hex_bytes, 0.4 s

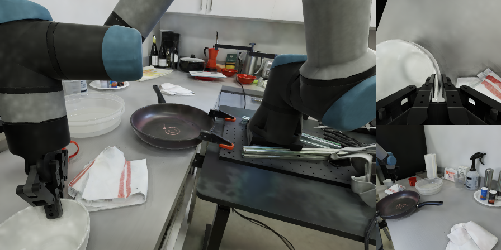R -205 284 216, 6 98 -19, -28 20 94, 11. Camera 351, 4 46 89, 100 -9 0

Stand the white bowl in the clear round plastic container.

8007E4455800800800FEC
